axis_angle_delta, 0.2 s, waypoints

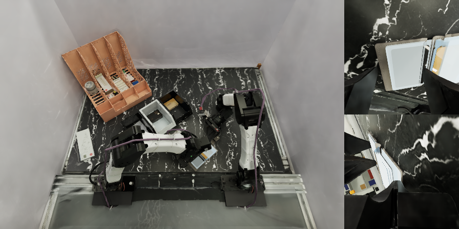R 227 -162 12, -50 70 -51, 31 -40 -86, 0. L 124 -68 22, 28 -1 -96, 61 -77 18, 71. Camera -182 10 962, 51 1 -86, 0 -100 -2

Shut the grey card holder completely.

right position: 0.2 -0.2 -0.6; rotation: -0.11 -0.87 0.47 2.1
left position: 0.7 -0.8 0.0; rotation: -0.31 0.36 0.88 0.7; gripper: 7.0
